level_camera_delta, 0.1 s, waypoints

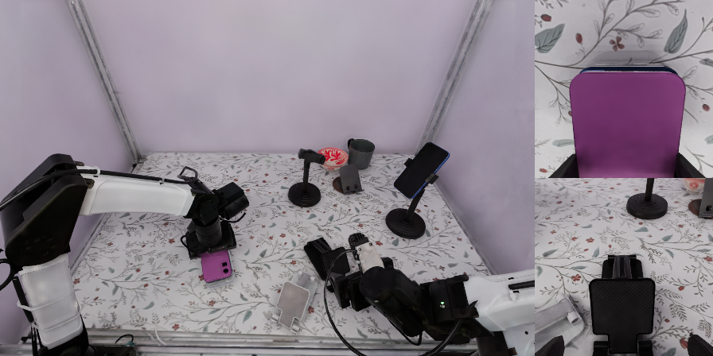R 180 578 352, -30 51 81, 93 -2 36, 93. L -155 620 440, -8 97 23, 96 1 29, 71. Camera 668, -1 64 77, 100 2 0

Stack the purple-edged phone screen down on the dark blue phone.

R496501504500499500501 L500499500500499501523
